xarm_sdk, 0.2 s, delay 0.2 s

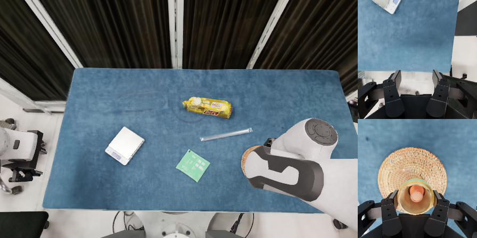R 331 -334 66, -2 1 -100, -100 0 2, 54. L 315 391 182, 0 -1 -100, -100 -2 0, 54. Camera 176 -30 851, 38 0 -92, 0 -100 0
right.set_servo_cartesian([330.8, -333.7, 66.0, 178.8, 0.5, -89.8])
right.set_gripper_position(541)
left.set_servo_cartesian([315.1, 391.1, 182.3, 180.0, -0.3, -88.8])
left.set_gripper_position(536)

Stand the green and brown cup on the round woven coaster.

right.set_servo_cartesian([336.2, -340.1, 52.2, 179.9, 0.0, -89.0])
right.set_gripper_position(403)
left.set_servo_cartesian([315.1, 390.9, 182.4, 180.0, -0.3, -88.8])
